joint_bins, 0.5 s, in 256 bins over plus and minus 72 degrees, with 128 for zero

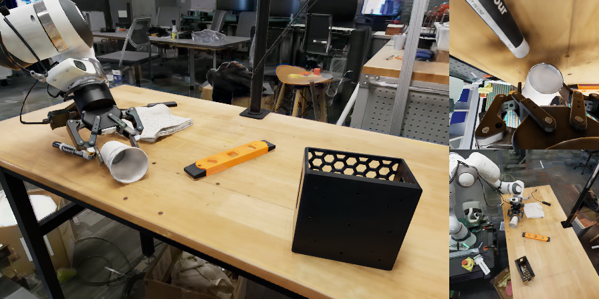R joints 23 25 3 -117 -32 100 156, 435 74 31, -27 -71 -66, 94 -35 0, 73. Camera 66 -368 327, 78 43 -45, 49 -87 3

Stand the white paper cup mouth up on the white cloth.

120 111 129 112 135 151 121 213
